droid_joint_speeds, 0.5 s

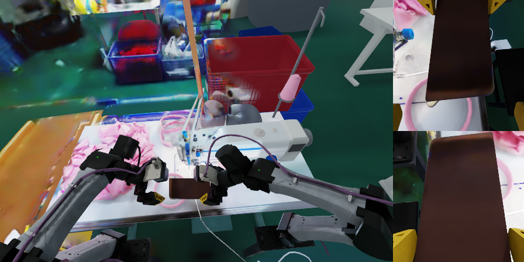R joints 50 70 50 -29 -25 -25, 157 -13 265, 6 73 -68, 100 -9 -1, 75. L joints -21 68 60 -66 42 67, 173 126 292, -5 -70 -71, -100 7 0, 93. Camera -91 11 907, 62 -3 -78, -8 -100 -3

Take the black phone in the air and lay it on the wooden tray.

[0.00, 0.00, 0.00, 0.00, 0.00, 0.00, 0.63, 0.00, 0.00, -0.01, 0.02, 0.01, 0.00, 0.00]
